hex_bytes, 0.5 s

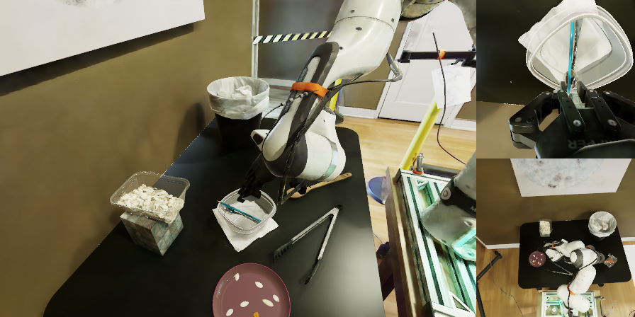R -2 506 492, -52 85 6, -10 1 -100, 26. Camera 628, -2 60 80, 100 3 0

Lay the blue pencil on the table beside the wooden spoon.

8308389DC7EC8147EBB3A
